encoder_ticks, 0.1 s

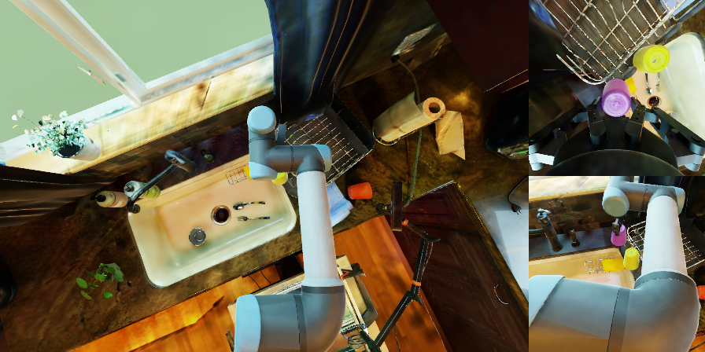R joints -202 -63 75 -103 -88 -262, 682 -119 179, 2 2 -100, -87 50 0, 56. Camera 462 -41 1032, 13 -5 -99, -40 -92 0
-246,1334,2905,879,1042,-932,56

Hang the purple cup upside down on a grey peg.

-250,1351,2938,830,1043,-935,16
